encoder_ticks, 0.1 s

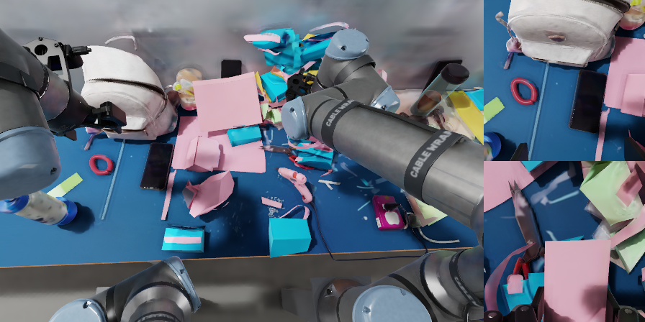R joints -69 -99 -118 -54 91 -42, 496 -231 86, 0 1 -100, 88 -47 0, 55. L joints -65 -59 -123 -74 86 15, 370 285 283, 26 4 -97, 15 -99 0, 88. Camera 69 5 743, 44 -4 -90, -4 -100 3
1262,927,710,1437,3079,1576,55,1308,1376,653,1207,3026,2222,88

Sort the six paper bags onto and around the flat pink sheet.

1265,939,714,1421,3079,1577,55,1308,1376,653,1207,3026,2222,88
